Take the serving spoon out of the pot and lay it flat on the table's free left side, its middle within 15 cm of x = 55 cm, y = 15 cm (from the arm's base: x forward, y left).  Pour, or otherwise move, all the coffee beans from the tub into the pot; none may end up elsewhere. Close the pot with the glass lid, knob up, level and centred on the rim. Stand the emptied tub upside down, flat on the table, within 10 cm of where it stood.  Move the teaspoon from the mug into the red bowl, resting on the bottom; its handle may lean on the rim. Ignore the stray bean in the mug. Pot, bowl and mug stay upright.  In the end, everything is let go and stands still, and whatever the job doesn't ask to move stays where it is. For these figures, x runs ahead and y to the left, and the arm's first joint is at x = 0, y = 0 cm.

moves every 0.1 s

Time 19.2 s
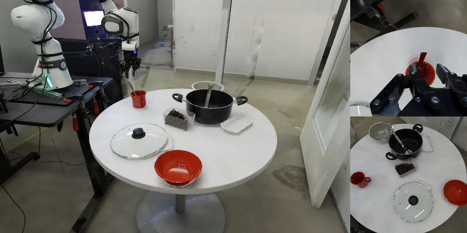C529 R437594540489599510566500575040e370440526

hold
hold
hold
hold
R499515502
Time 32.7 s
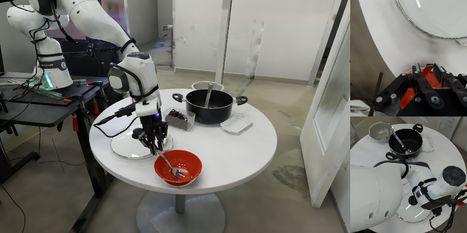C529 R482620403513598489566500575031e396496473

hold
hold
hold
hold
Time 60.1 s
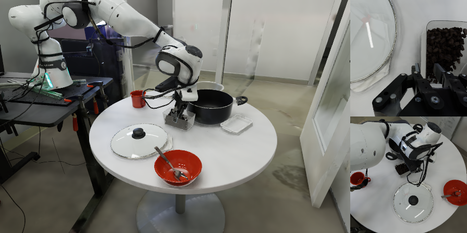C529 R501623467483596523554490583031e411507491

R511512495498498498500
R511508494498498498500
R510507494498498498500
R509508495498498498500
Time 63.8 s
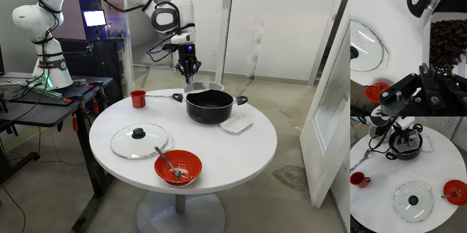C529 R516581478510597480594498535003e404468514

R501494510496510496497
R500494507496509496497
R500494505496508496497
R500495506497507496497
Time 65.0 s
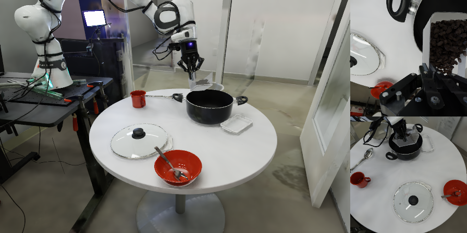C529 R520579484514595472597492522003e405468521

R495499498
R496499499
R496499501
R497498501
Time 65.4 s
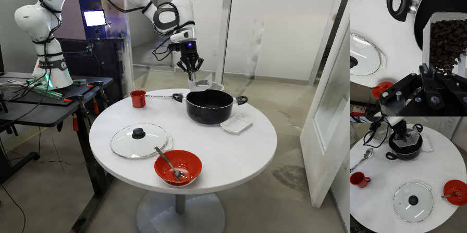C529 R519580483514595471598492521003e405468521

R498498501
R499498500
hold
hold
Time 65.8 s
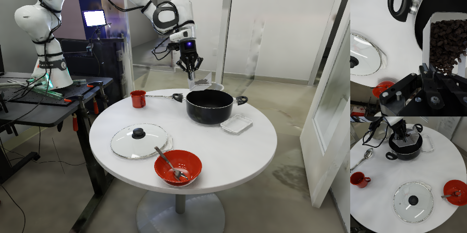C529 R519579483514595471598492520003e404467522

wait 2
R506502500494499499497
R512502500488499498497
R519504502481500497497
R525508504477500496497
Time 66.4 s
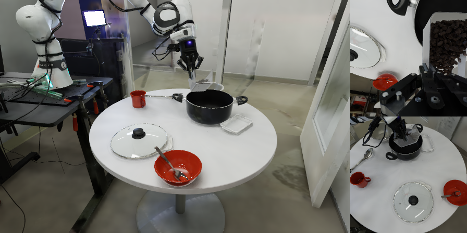C529 R520578483516590460597493522003e405468526

R530510504475499495497
R533511502474499494497
R532509500473499494497
R530507499472499494497
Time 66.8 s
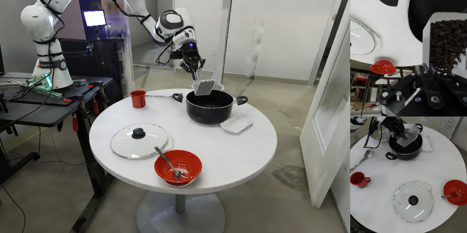C529 R525579485520577439597494524003e408474538

R525504501471500495497
R520501502470500495497
R517499505470500495497
R515497506470500495497
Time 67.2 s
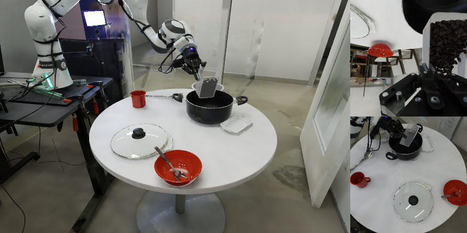C529 R528579486524557421596496526003e411483549

R513496507471500496497
R512495508472500496497
R512495509474500496497
R512494509475500496497
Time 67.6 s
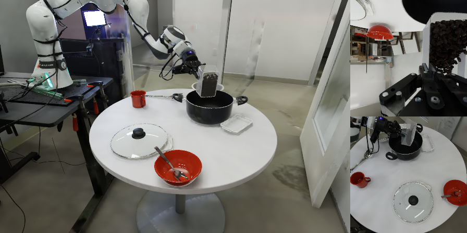C529 R528577488525535410596500526003e411493558

R511494510476500496497
R510494511476500496497
R510497509482500497497
R509499510483499497497
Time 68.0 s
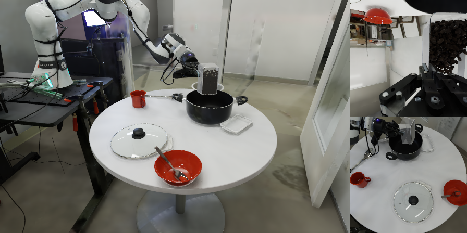C529 R529575491525518405597501526003e411501564

R508499509483499497497
R507499508484500498497
R506500510483500498497
R505501512482500497497
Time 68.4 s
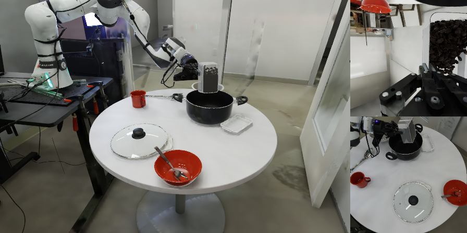C529 R529574492526505403597502526003e411507566

R505502512484500498497
R505504510488499498497
R505505508491499499497
R505504505494500500497
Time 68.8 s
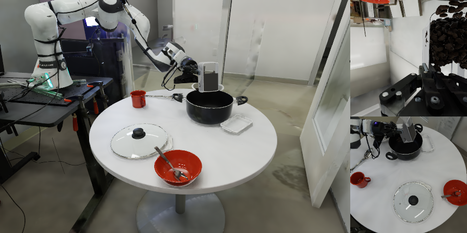C529 R529573494526496404596503526003e410513567

R504504504495500500497
R503504504496500500497
R503506503497501500497
R502507503
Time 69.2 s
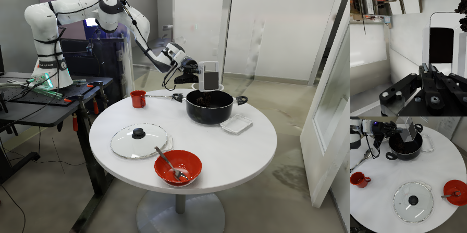C529 R530573495526493404597503526003e411515567

R502507502
R502506500
R501504499
hold
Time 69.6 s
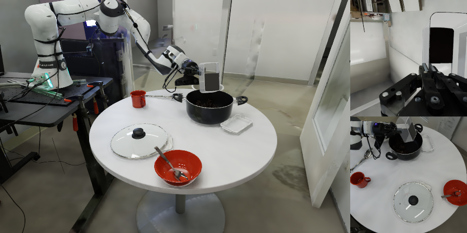C529 R531574495527491404596503526003e411518566

hold
R498500500
R497501501
R496501501
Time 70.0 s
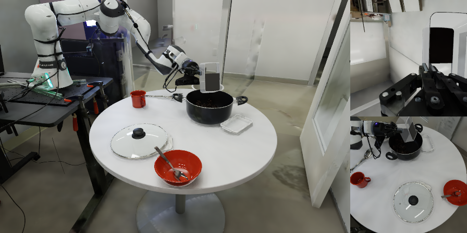C529 R531574495526491404596504526003e411518565

R497501500
R497500500
R498499500
R498498500
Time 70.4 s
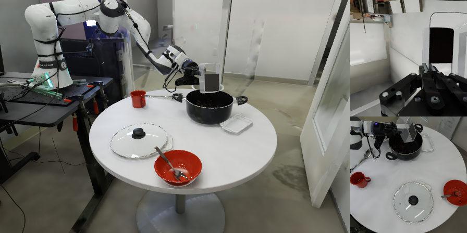C529 R531575495526492404597504526003e411518565

R498499500
R498499499
R498500499
R498500498
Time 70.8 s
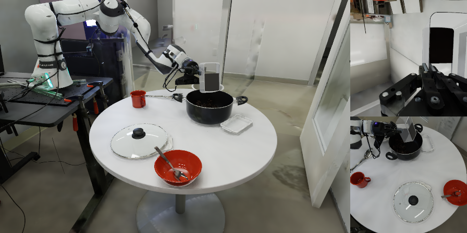C529 R531574495525492404597504525003e411517565

R498501499
hold
hold
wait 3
R487491502504499501497
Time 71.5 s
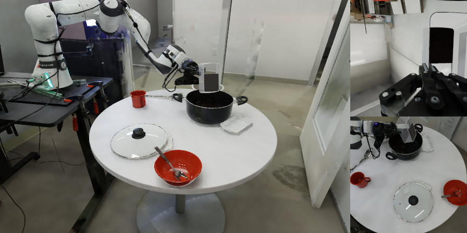C529 R530575495525493403597504525003e411515566

R474483503509500502497
R457473505513502501497
R444464505515504500497
R441465504515505500497
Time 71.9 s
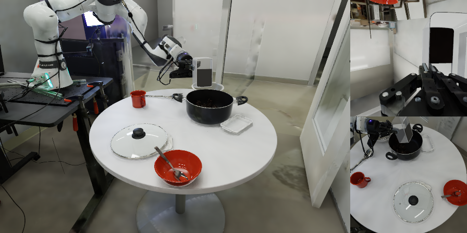C529 R520567497522501402598503522003e406501571

R441471501514505499497
R445476498512505499497
R447483496510506499497
R448486496509506498497
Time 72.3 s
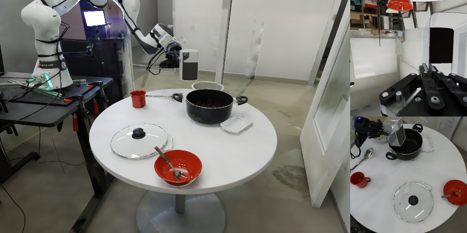C529 R504560499515511402599502516003e397483574

R449488496509507497497
R449490496508508497497
R448491497507508497497
R448491497506509497497
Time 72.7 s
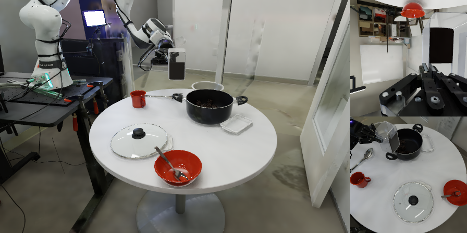C529 R490559499509519402600501510003e391472574

R449496497506510496497
R450501497506511496497
R453505496506511496497
R460515496506512496497
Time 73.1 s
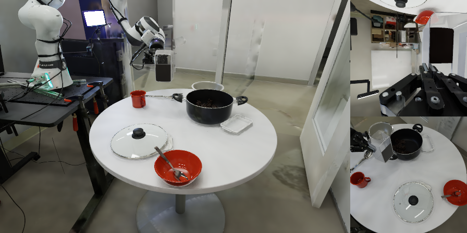C529 R474562500501525403600501501003e386466572

R468524496505513496497
R475529497504513496497
R485535495503513496497
R495540493501512496497
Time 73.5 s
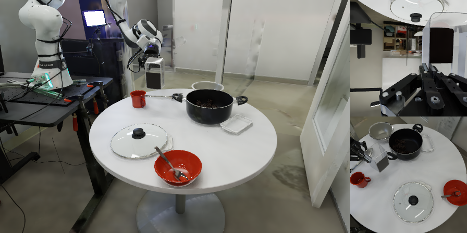C529 R464572502490532406600501490003e387466572

R502543491500512496497
R509546491499512497497
R512548491499511497497
R514549492499511497497
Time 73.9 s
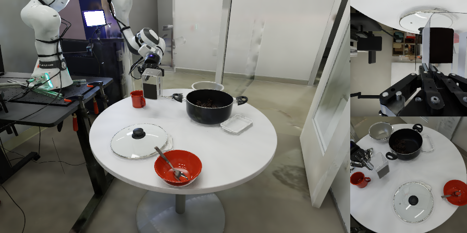C529 R461586502481536409598502480003e393474572

R514550492498510497497
R514547492498510496497
R513543492498509497497
R513532492497507497497
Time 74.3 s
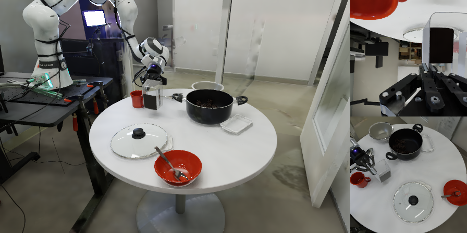C529 R461599502474538411596502473003e400484572

R513526492497506497497
R512522492497505497497
R511519492497504497497
R511517492497504497497
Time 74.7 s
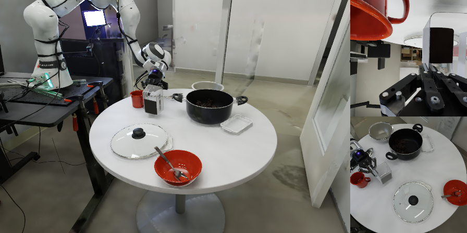C529 R462606502472538412596503471003e403489571

R510514492496504497497
R510513492496504497497
R510513492497503497497
R510513491497503497497
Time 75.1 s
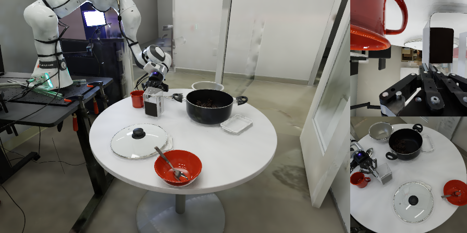C529 R462609502472538412595502470003e404492571

R509513491497503497497
R509511491497503497497
R509509491497503497497e505520501
R509507491497503497497e505519501
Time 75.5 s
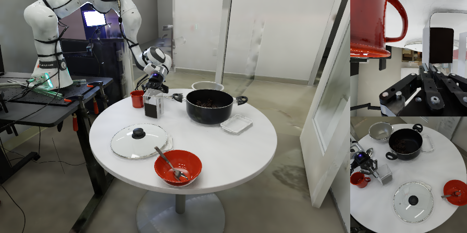C529 R462611502471538412595502469003e404494571

R510505491497502497497
R511503490497502497497
R511502490497502497497
R510502491497501498497
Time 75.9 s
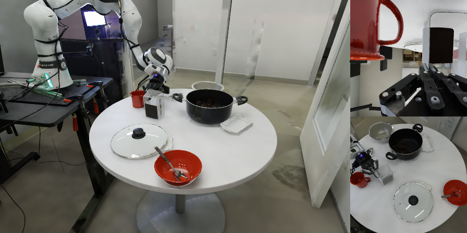C529 R463611501470537412595500468003e405496572

R507502494
R503501497
hold
hold
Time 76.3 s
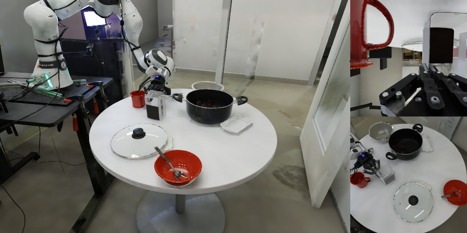C529 R465612499471535411595499468003e405498572

hold
hold
hold
hold
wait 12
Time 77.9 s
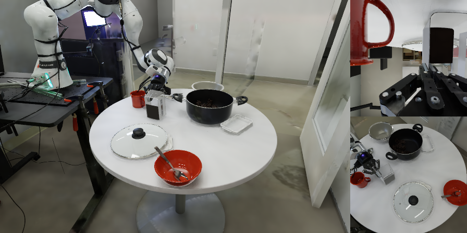C529 R464611499470536411595499468003e405498572

hold
hold
hold
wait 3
R501501500500500500523
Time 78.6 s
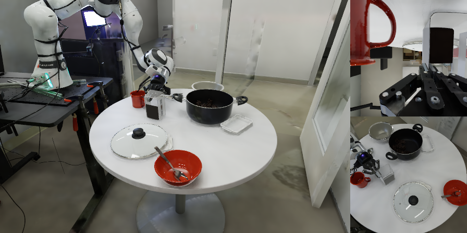C529 R464612500470536412595499468003e405498572

R501501500500500500523
R501501500500500500522
R501501500500500500514
R501501500500500500505
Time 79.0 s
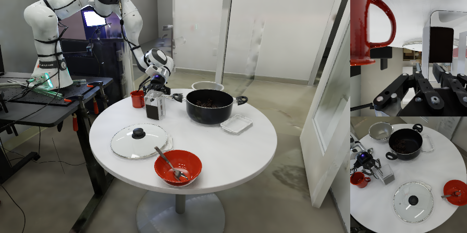C529 R464612500470536412595499468026e405498572

hold
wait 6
R506496513
R511492527
R511491528
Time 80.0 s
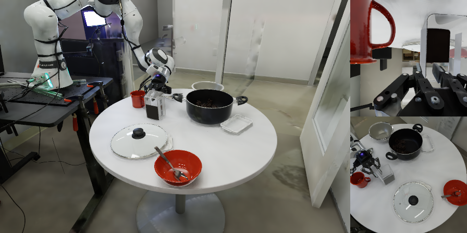C529 R466611503471537412595499468026e405497572

R513485530504501498540
R514481529509502497540
R512478517516503495540
R509477506521504494540
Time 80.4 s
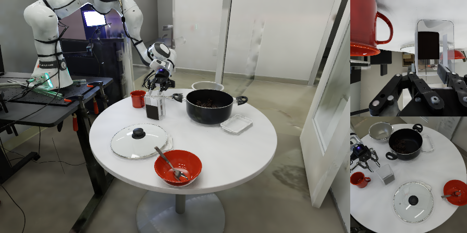C529 R472607511472545415594497467048e404493571

R506479494525504493540
R502481487527504493532
R499482486528504493524
R497483488528503492516
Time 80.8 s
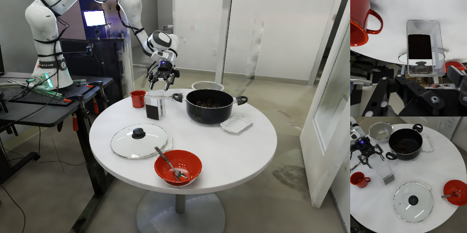C529 R476602506474567430593497463081e403479561

R496484492527503492508
R495485495527502492500
R495486496527502492500
R495486495527501492500
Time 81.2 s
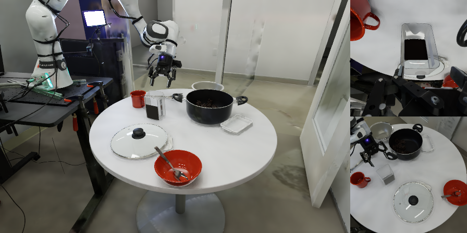C529 R479597502480584450591498459085e400466549

R493489493527501491500
R490491491527500491500
R486495488527500490500
R483498487526499490500
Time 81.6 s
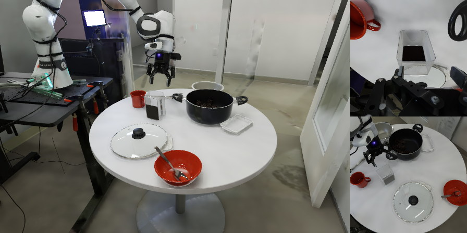C529 R479594498488596474590500457085e396458536

R481500485525499489500
R480500485525498489500
R480500485524498489500
R480500484524498489500
